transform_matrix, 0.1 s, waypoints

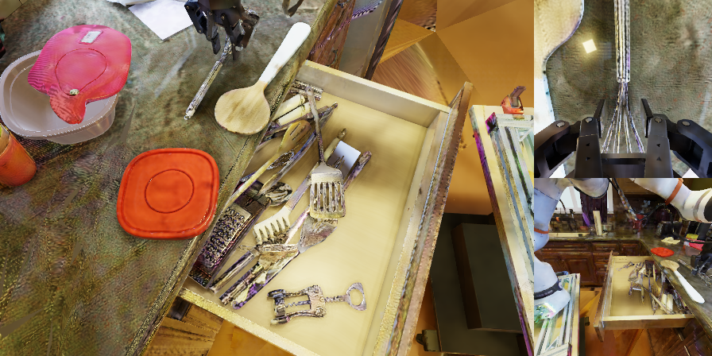R 705 -234 23, 0 1 -100, 94 -35 0, 40. Camera 593 288 514, 3 -45 -89, -100 -7 0
matrix: 0.352 0.936 0.001 0.705 0.936 -0.352 0.007 -0.234 0.007 -0.002 -1.000 0.023; gripper: 0.040

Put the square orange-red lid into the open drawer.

matrix: 0.356 0.934 -0.001 0.704 0.934 -0.356 0.004 -0.233 0.004 -0.002 -1.000 0.025
